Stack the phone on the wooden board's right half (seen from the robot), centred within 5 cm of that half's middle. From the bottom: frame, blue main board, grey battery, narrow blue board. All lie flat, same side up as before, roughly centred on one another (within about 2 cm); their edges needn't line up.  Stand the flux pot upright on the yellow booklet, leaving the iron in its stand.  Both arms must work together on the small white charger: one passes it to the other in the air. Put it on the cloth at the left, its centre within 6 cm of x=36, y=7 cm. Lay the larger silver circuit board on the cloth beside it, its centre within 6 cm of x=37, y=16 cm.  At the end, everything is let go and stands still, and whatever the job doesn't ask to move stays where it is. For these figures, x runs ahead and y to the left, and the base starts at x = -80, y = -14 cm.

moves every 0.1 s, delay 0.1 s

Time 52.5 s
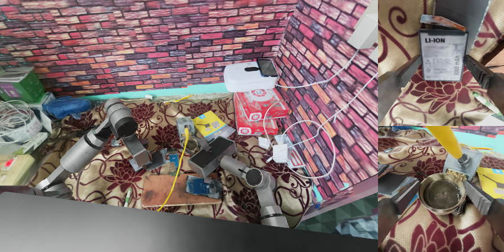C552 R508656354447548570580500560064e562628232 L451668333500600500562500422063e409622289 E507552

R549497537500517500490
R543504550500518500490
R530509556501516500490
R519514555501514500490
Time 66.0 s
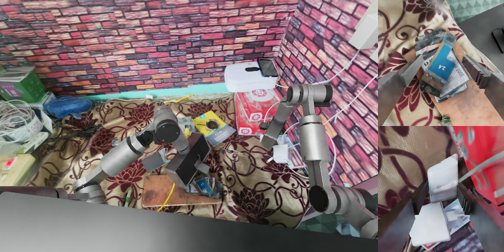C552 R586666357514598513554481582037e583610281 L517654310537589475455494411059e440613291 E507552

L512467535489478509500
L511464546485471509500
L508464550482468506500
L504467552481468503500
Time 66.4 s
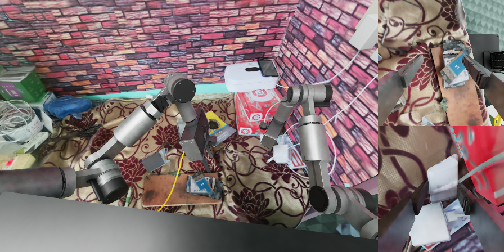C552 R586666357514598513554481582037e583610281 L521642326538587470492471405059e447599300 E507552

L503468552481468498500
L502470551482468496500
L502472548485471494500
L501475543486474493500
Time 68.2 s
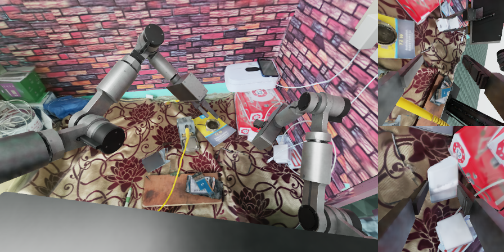C552 R559650353481590538567483572037e572619265 L522624356568569475542436436059e443582312 E507552

R438468498517506523490
R446473498515505519490
R452476498514504516490
R468485498509503511490 L506506498
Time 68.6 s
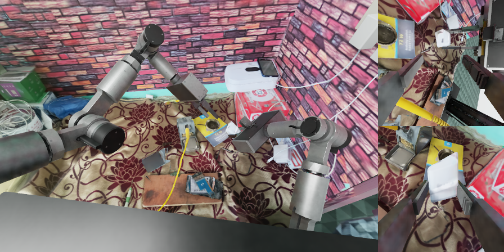C552 R539640352463573557576488564037e562622253 L522624356568569475542436436059e443582312 E507552

R480490499506502507490 L512512496
R490495500503501504490 L518518493
R497499500 L522522492
L519519492
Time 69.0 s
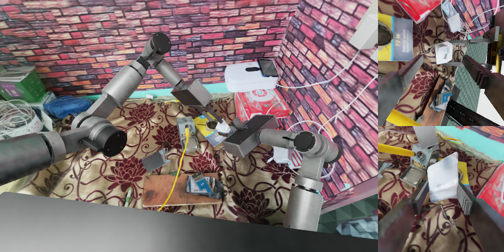C552 R533637352460568561577489563037e558623246 L529632355568569476542436436059e445583311 E507552

L515514494
L508508497
L502501499
hold
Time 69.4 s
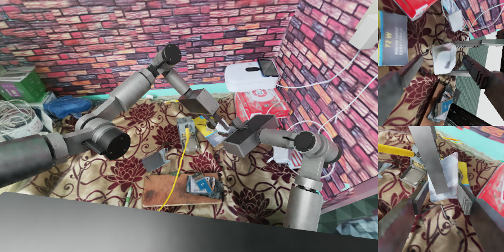C552 R533637352460568561577489563037e558623246 L532636353568569475542435436059e447583310 E507552

hold
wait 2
L502500499500499500460
L504501498500499500460
L502501499500500500460
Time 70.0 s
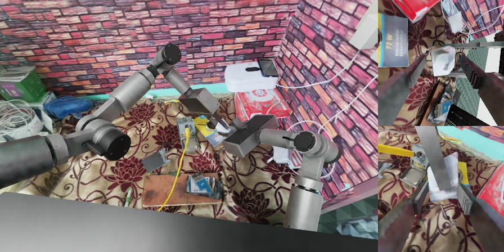C552 R533638352460568561577490562036e558623246 L534635353569569476542436436035e448583309 E507552

R500500500500500500480 L500500500500500500472
R500500500500500500481 L500500500500500500476
R500499500500500500481 L500500500500500500476
L500500500500500500476
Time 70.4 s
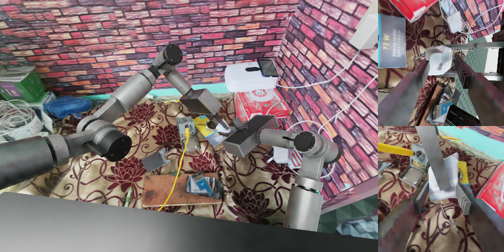C552 R534638352460568561578490562035e558623246 L534635352569569476542436436033e448583309 E507552

hold
R500500500500500500524
R500499500500500499524
R500499500500500499517
R500499500
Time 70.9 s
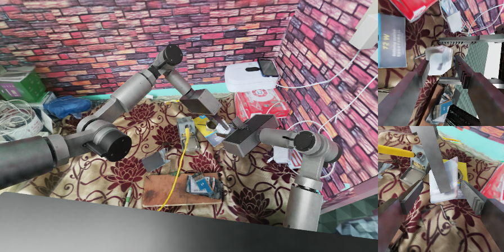C552 R533637352460568562577489562058e558623246 L534635352568569476542436436033e448583309 E507552

R505493493 L495493504
R509487487 L491486509
R511473483 L476484515501499504490
R513460480 L463483519502498507490
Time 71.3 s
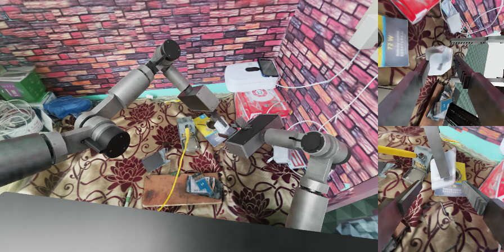C552 R536630347460568561577489563058e557622248 L529631355567570476544437436033e446581311 E507552

R510465486 L448491519503497511490
R506475492 L439499518503496514490
R502487496 L436507513504496515490
R500497499 L434514508504497516490
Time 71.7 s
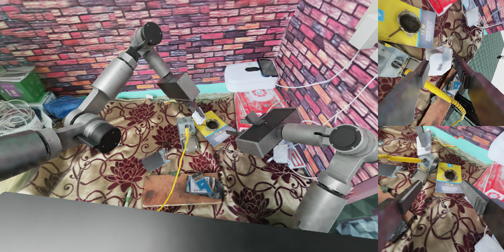C552 R539619343460567562577489563058e558620252 L501630363551585484560452436033e437586313 E507552

Re506502502 L436521502504497517490
Re506502502 L438526498505497516490
L441531493504498515490
L441535491504498516490
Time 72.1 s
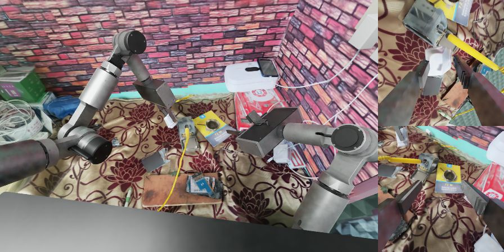C552 R539619343460568562577489562058e558620253 L474642362529595492572473436032e427598310 E507552

L443536488504498515490
L444536487504499515490
L448536488503499514490
L453534488503499513490
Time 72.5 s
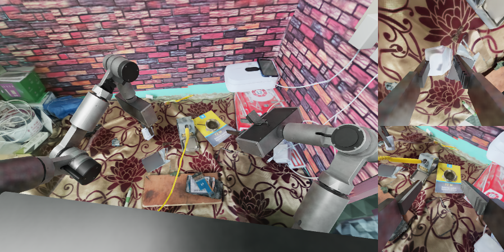C552 R539619343460568562577489562058e558620253 L451657357508600498577493437032e418609303 E507552

L466529491502500509490
L478524494501500505490
L489517497
L497513498
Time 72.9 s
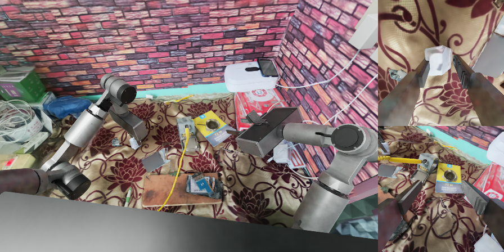C552 R539619343460568562577489562058e558620253 L443666354501600500578499437032e413614298 E507552

L500506500
hold
hold
hold
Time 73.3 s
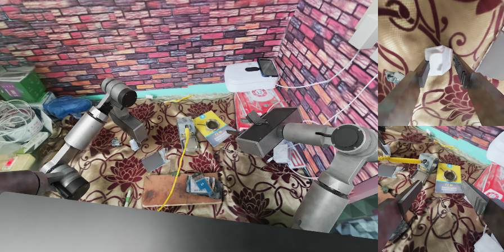C552 R539619343460568562577489562058e558620253 L443667354501600500578499437032e412615298 E507552

L500499500500500501518
L500499500500500501518
L500498500500500500513
hold
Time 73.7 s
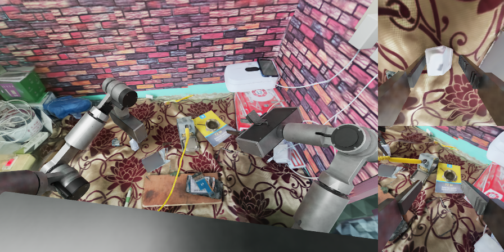C552 R539619343460568562577489562058e558620253 L443667354500600500577500437050e413615298 E507552

L499488500
L500477500
L501462500
L500450500
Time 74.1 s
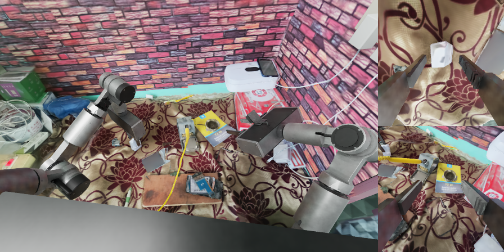C552 R539619343460568562577489562058e558620253 L442655354499600500578500437050e414611301 E507552

L500459501
L501472501
L500486500
L500496500
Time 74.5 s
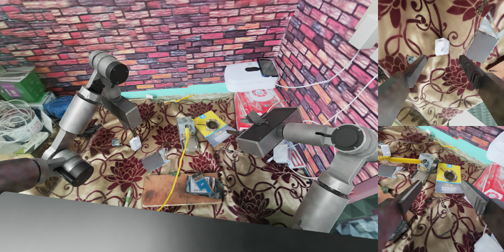C552 R539619343460568562577489562058e558620253 L442645355500600500577500437050e415607305 E507552

hold
hold
hold
hold
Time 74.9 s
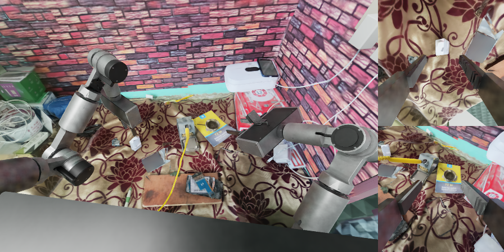C552 R539619343460568562577489562058e558620253 L442645355500600500578500437050e416607305 E507552

hold
hold
hold
hold
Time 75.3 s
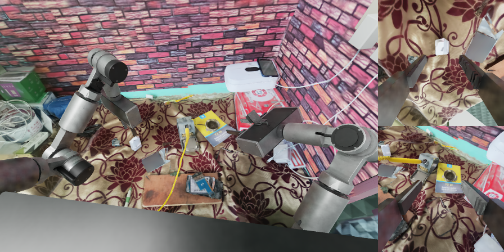C552 R539619343460568562577489562058e558620253 L442645355500600500578500437050e416607305 E507552

hold
hold
hold
hold
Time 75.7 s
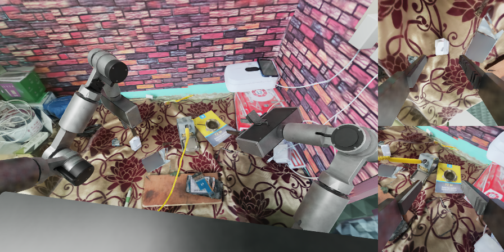C552 R539619343460568562577489562058e558620253 L442645355500600500578500437050e416607305 E507552

done
